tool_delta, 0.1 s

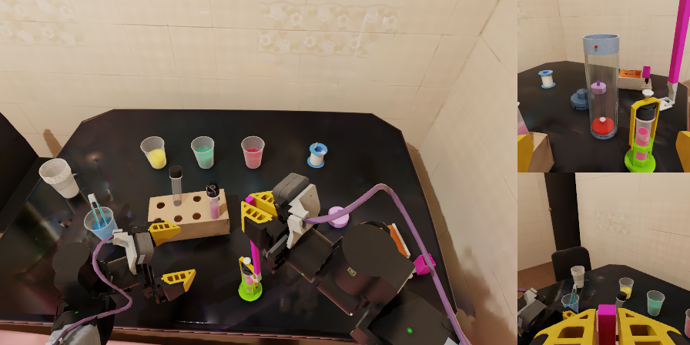R -11 394 268, -73 -4 69, 69 1 73, 10. L -151 596 295, 91 2 41, 41 0 -91, 93. Camera 788, 0 77 64, 100 0 0

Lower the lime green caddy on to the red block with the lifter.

R507502498499503500490 L500500500500500500501
